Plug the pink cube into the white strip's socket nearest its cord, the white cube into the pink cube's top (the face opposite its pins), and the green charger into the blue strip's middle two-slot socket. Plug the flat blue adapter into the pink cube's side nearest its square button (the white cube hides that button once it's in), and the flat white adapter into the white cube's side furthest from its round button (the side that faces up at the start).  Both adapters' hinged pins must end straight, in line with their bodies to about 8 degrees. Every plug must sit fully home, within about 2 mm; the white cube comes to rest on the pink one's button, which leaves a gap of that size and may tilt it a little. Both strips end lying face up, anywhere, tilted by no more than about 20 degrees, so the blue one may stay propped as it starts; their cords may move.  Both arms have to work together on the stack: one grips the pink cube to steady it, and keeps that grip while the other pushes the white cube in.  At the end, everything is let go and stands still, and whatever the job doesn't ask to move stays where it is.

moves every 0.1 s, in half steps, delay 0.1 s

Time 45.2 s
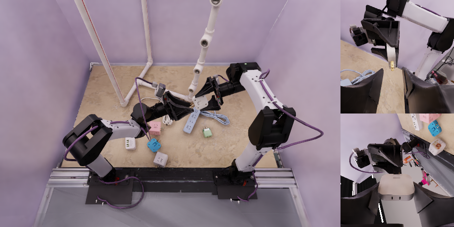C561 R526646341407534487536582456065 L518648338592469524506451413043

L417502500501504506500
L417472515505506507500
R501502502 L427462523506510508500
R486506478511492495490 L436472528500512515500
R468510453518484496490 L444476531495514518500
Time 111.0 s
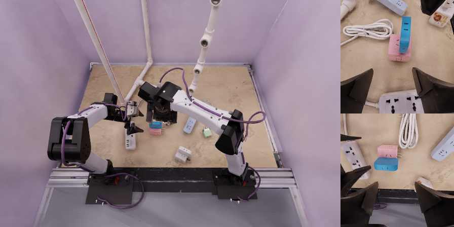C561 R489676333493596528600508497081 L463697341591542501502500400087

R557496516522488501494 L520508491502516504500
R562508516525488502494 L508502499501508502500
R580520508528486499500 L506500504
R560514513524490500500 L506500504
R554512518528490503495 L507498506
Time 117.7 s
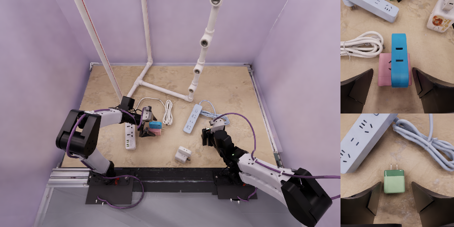C561 R550712334482553583598499521066 L478705338591541492492500400087

R494500501501494502500 L495512493
R497504497 L497508499
R497504497
R497504497
R497504497
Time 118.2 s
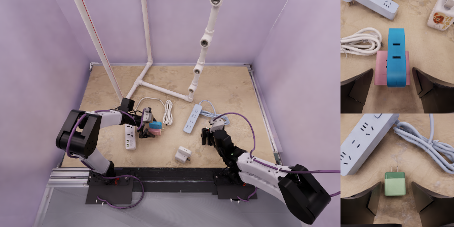C561 R549712334482552583598499522066 L478707338590542493493499400087

R498504496
R498504496
R498502496
R498504496
R498504496
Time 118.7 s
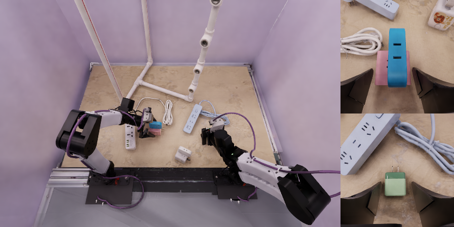C561 R549712334480552583597499523066 L478707338590543494493500400087

R500502496
R500502496
R501502497
hold
hold
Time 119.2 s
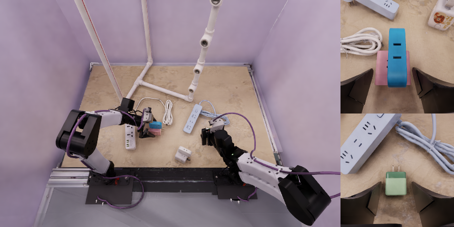C561 R549712334480552583597500524066 L478707338590543494493500400087

hold
R502502499498502501460 L499500498500500500460
R502502499497502499460 L499500498500500500460
R503502501499502498460 L499500498500500500460
R504502500499502498460 L500498500500500500460
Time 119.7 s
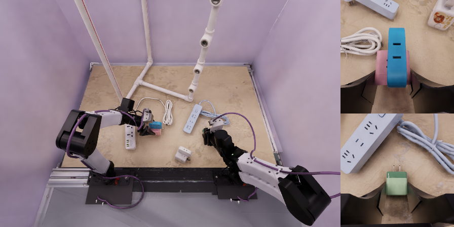C561 R548712334478552582597501525041 L478707337590543493493500400059

R504502500499502498460 L500498500500500500460
R503498501500502500460 L500498500500500500460
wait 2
R504492500 L499476498497496499490
R503482501 L498452496496494500490
R503470501 L491444489484482498490
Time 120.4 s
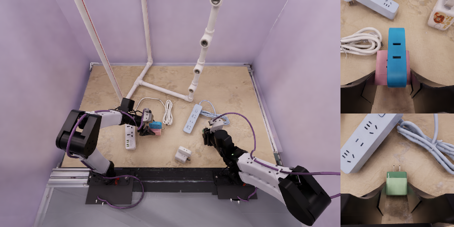C561 R549712334478553582597501525041 L477707337590543494494499400059

R500460504 L489438485476472495490
R497460508 L486448484469464494490
R493462514506502504490 L485460485462460493490
R489462520510502507490 L482462495464456492490
R488462523512502508490 L481460502464454494490
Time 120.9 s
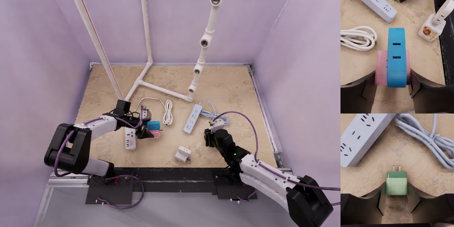C561 R550711331481558579597498525041 L475700331590543500509480402059

R486460524513502510490 L480460509466452493490
R486460524515502509490 L480460513468454492490
R486462524513502510490 L477464517466454493490
R488466523512502508490 L474468520467454495490
R490474517511502506490 L473468523467454495490
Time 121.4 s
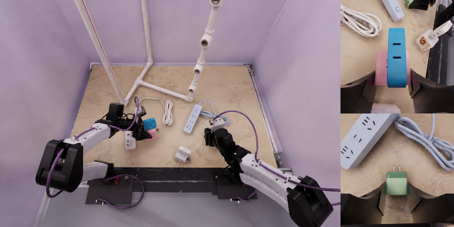C561 R550709332480557580597499525041 L471695329589544515535456417059

R492482512509502505490 L470472520465454496490
R494490507506500504490 L467476519461454495490
R497494503 L467478519462454497490
L466480522462454497490
L466476526463454496490
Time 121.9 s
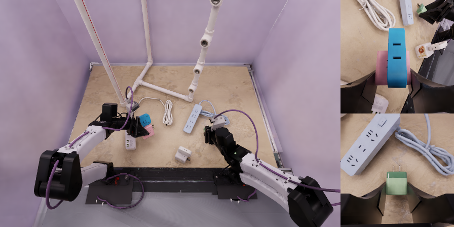C561 R549706334480553583597499523041 L466694330584548525552440440059

R498504496 L464472531466454498490
R498506496 L462468539466454498490
R500506496 L462462543469456499490
R501506497 L462458547471456500490
R501506497 L461462546471456500490
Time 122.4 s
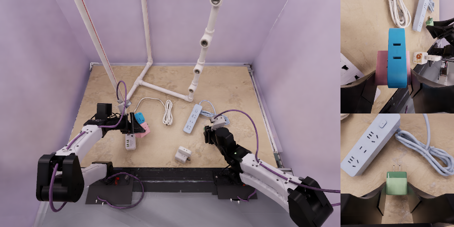C561 R549706334480552583597500523041 L459693331576557532565429473059

R498506496 L462470543467456499490
R498506496 L461474541466454498490
R501506497 L461474541464454498490
R501506497 L461474539467454499490
R501506497 L463472540467456499490
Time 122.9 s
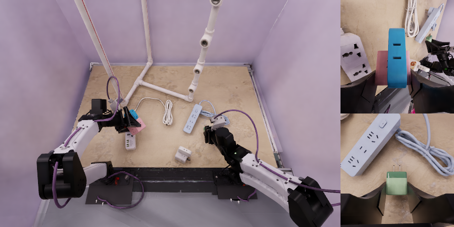C561 R549706334480552583597500524041 L453691335567565536567427508059

R501506497 L464474538467454499490
R501504497 L466476537465454500490
R501504497 L467476534465454500490
R502504499 L467476534465454500490
R501504497 L467478534465454500490
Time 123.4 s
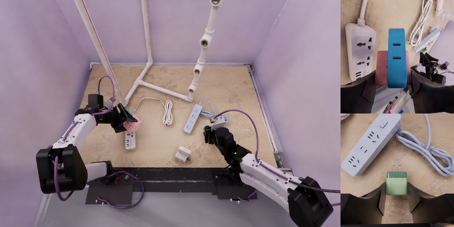C561 R549706334480552583597500524041 L448690338558574533562433542059

R501504497 L468480532465452500490
L471480528464452498490
R504504498 L472480526464452498490
R502504499 L476480524464452498490
L477482523464452498490
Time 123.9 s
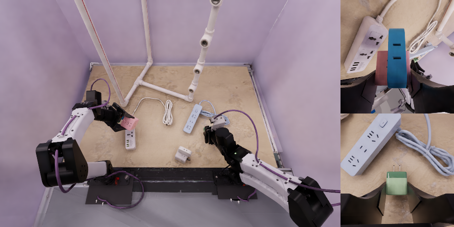C561 R549706334480552583597500524041 L445689339550582527547447571059

L481484521464452498490
L480484520464452498490
L482484519464452498490
L484484518464452498490
L485484515462450499490
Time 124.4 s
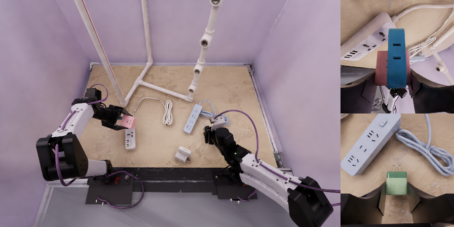C561 R549706334480552583597500524041 L443689340546587518527467590059

L485486515462450499490
L487486515462450499490
L486488513462452499490
L488494512469460499490
L488500512476468500490
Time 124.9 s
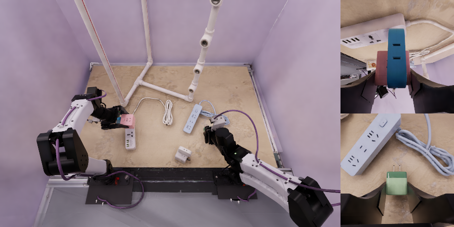C561 R549706334480552583597500524041 L442689340543590508500492600059

L489504514483474501490
L489504514486478502490
L489502514492484501490
L490498513494488501490
L492496512498492501490
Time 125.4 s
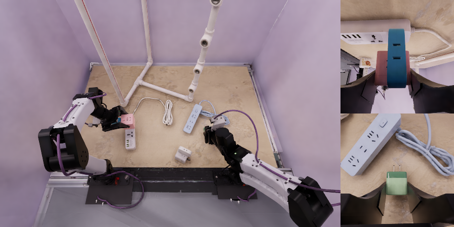C561 R549706334480552583597500524041 L442691340543590504490500599059

L491494510498494501490
L491494510
L491494510
L491492510
L493492510
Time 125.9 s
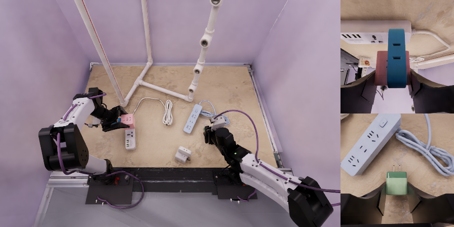C561 R549706334480552583597500524041 L442692340543590504488502599059

L495492509
L499496503
hold
hold
hold
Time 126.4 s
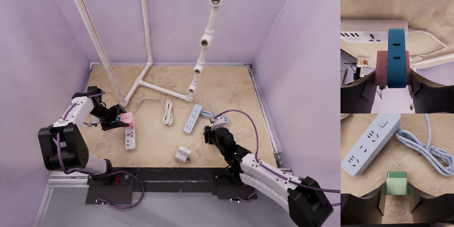C561 R549706334480552583597500524041 L441690341542591504487501599059

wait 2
L501506502
L501512502
L501512502
L503518501
L502522499
L502524499
L503522497
L503522492
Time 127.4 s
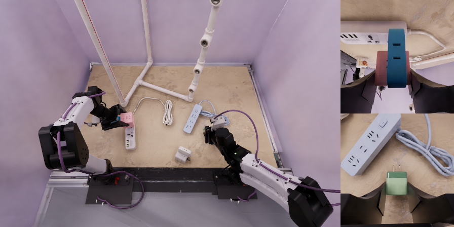C561 R549706334480552583597500524041 L441691342542591505487501599059

L503518492
L503518492
L503516492
L503516492
L503514492
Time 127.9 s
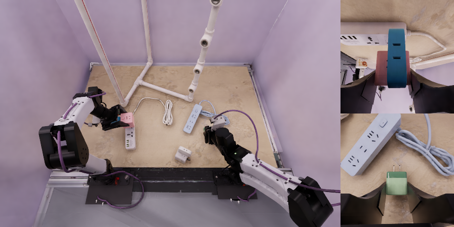C561 R549706334480552583597500524041 L441692342542591505487501599059

L502508495
L500504500
hold
hold
hold
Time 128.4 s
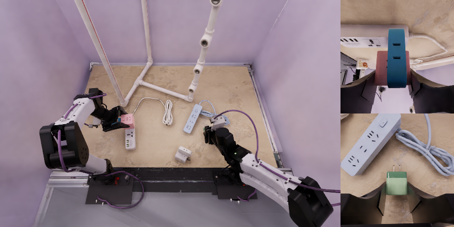C561 R549706334480552583597500524041 L441694341542591504487501599059

L503502501
L503504503
L503506503
L501506502
L502504499
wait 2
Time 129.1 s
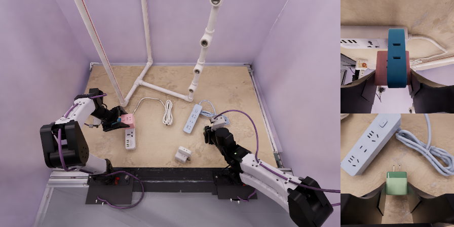C561 R549706334480552583597500524041 L441695342542591505486501599059

hold
L502502499
L504504498
L504506500
L504506500
L504506500
L504504500
L504506500
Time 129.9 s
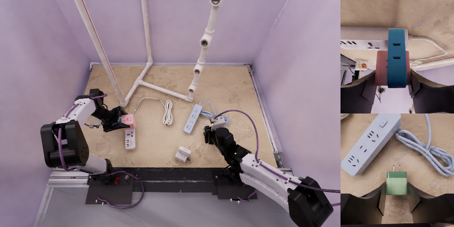C561 R549706334480552583597500524041 L441696342542591504486502599059

L504506500
L503508501
L503510501
L503506501
L503504501
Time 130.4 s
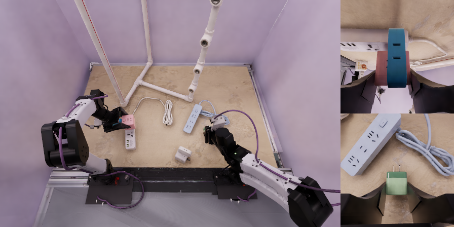C561 R549706334480552583597500524041 L441697342542591504486502599059

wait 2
L503508501
L503514501
L500520496
L497522493501500502490
L494520492502500504490
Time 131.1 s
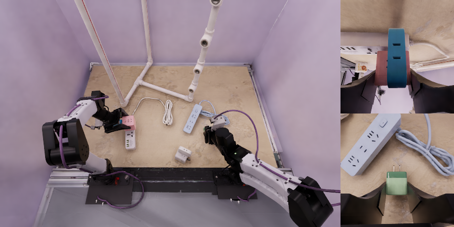C561 R549706334480552583597500524041 L441699342542590504486502599059

L491522491499500507490
L487528486496500511490
L484532483492502512490
L480534480489502516490
L478540475488502516490
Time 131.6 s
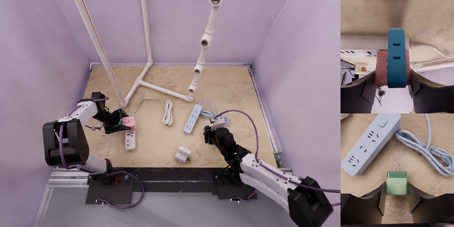C561 R549706334480552583597500524041 L441701341542590505486501599059

L474546472485502520490
L474546472485502520490
L471550469484502523490
L469556465482502523490
L466560463481502526490
L462564460479502527490
L462568458478502529490
L462566458478502529490
L462566458478502529490
L462566458478502529490
L462566458478502529490
L462566458478502529490
L462566458478502529490
L462566458478502529490
L462566458478502529490
L462566458478502529490
L462566458478502529490
L474546470485502520490
L486526482492500512490
L491514491496500506490
L499502498501500502490
L499502498501500502524
L499504498499500503524
L497504499499500503523
L497504499
L497504497
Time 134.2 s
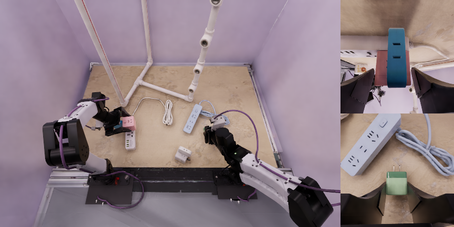C561 R549706334480552583597500524041 L441701341542590505486501599082

L497504497
L497502499
L488474497
L476444495
L479420492512510501500
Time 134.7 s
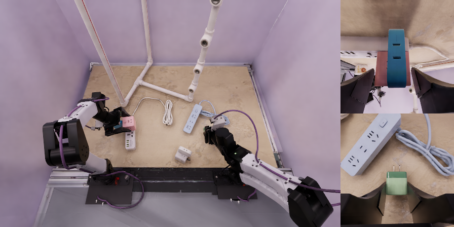C561 R549706334480552583597500524041 L441701341542591505486502599082

L486402493526518499500
L507414486539528498500
L521428482543534498500
L531444486546538495500
L539454485545540493500
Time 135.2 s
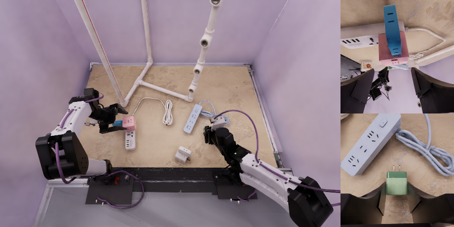C561 R549706334480552583597500524041 L440688340541590514495487599082

L546462484547544492500
L545460489551544493500
L543458494554544494500
L542458497556542493500
L542458497556544493500
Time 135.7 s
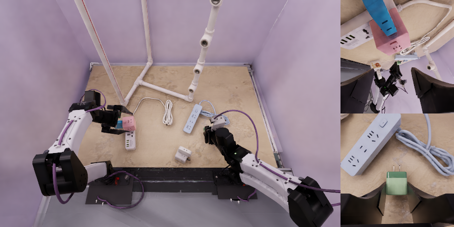C561 R549706334480552583597500524041 L446684336546585525516464592082

L542462497556544493500
L540464497556546493500
L541466499556546493500
L539466500557546490500
L539468498557546490500
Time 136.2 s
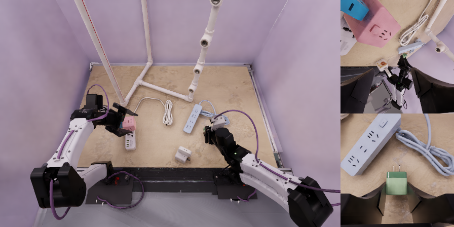C561 R549706334480552583597500524041 L452680334555576534534442574082

L539468498560548491500
L539468498560548491500
L539468498561550490500
L536468497561550490500
L536470497561550490500
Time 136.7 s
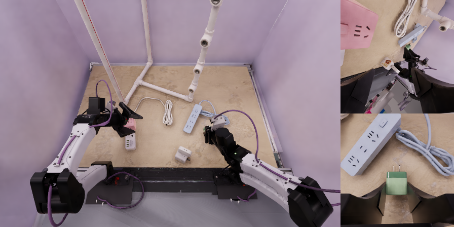C561 R549706334480552583597500524041 L458679332566566537546426549082

L537470495561550490500
L537472495563550490500
L534472494563552490500
L532472494563552490500
L532474494563552490500
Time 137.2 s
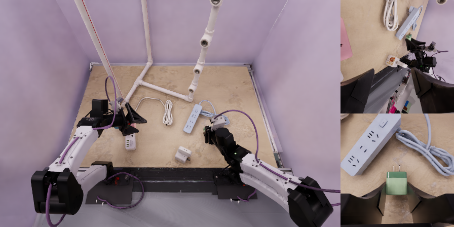C561 R549706334480552583597500524041 L463679331577554535552416516082

L534480494561552489500
L533486490559552489500
L533486490558552487500
L533486490560552487500
L534488487560552487500
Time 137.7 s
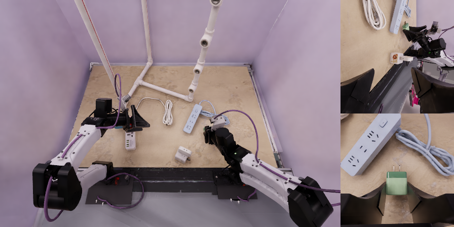C561 R549706334480552583597500524041 L468679329586544526549415482082

L535488485560550487500
L534490483561550484500
L534492483561550484500
L534496483559550485500
L536496482558550483500
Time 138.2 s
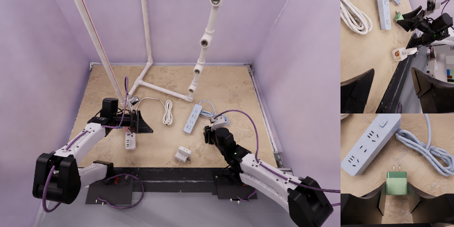C561 R549706334480552583597500524041 L473681326593535513537422449082

L537498479558550483505
L539498479559550480505
L540502478559550480500
L541504475558550479500
L541508475556550478500
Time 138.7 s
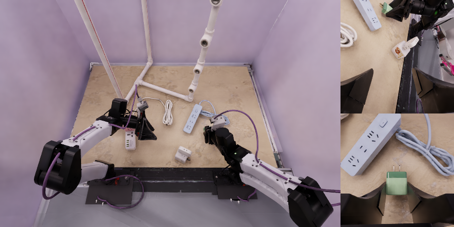C561 R549706334480552583597500524041 L480684322595530496517437424087

L542510472556548478500
L546514471555548476500
L548514470554548474500
L550520469553548472500
L551522467551548473500
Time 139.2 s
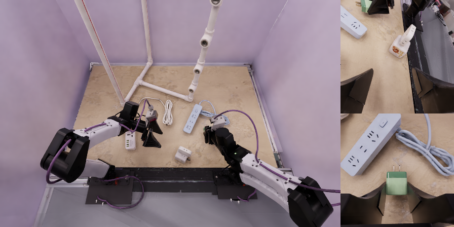C561 R549706334480552583597500524041 L488691316593528477491457410087

L536508478541536475500
L535504480539534474500
L533500485537532475500
L536502482535532476500
L530494489527526477500
